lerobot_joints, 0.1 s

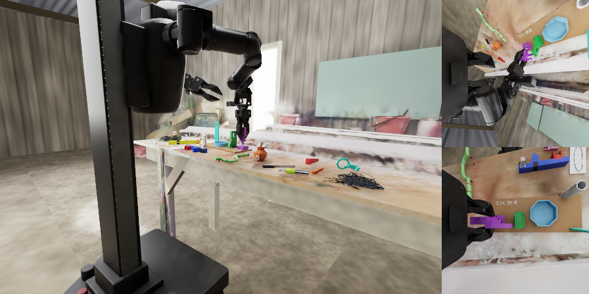R joints -94 -21 109 -81 -48 63 41, 501 -125 79, 0 -1 -100, 98 -19 0, 26. L joints -23 45 -43 -149 151 -34 46, 388 -41 310, 51 -75 -42, 53 -11 84, 28. Camera -577 -840 258, 76 62 -18, 63 -77 0
{"right_j1.pos": -93.5, "right_j2.pos": -21.0, "right_j3.pos": 109.3, "right_j4.pos": -81.2, "right_j5.pos": -48.1, "right_j6.pos": 62.6, "right_j7.pos": 41.4, "right_grip.pos": 28, "left_j1.pos": -23.5, "left_j2.pos": 45.4, "left_j3.pos": -42.8, "left_j4.pos": -149.5, "left_j5.pos": 150.7, "left_j6.pos": -34.3, "left_j7.pos": 46.2, "left_grip.pos": 30}

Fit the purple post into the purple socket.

{"right_j1.pos": -93.5, "right_j2.pos": -20.9, "right_j3.pos": 109.2, "right_j4.pos": -81.1, "right_j5.pos": -48.1, "right_j6.pos": 62.4, "right_j7.pos": 41.3, "right_grip.pos": 13, "left_j1.pos": -23.5, "left_j2.pos": 45.4, "left_j3.pos": -42.8, "left_j4.pos": -149.5, "left_j5.pos": 150.7, "left_j6.pos": -34.3, "left_j7.pos": 46.2, "left_grip.pos": 30}
